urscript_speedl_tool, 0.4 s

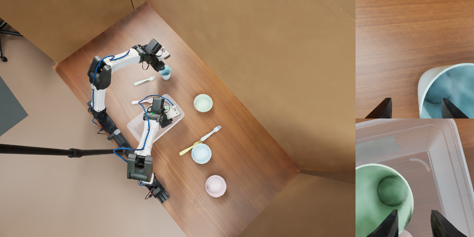R -55 1063 242, 34 92 20, 43 4 -90, 30. L -109 1084 588, 38 91 16, 60 -11 -80, 43. Camera 1168, 0 98 22, 100 0 0

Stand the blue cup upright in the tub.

speedl(in_tool([0.015, 0.122, -0.114, 0.02, 0.01, 0.00]), a=5) # right
rq_move(107) # right
speedl(in_tool([0.000, -0.004, 0.007, 0.00, 0.00, 0.00]), a=5) # left
rq_move(139) # left
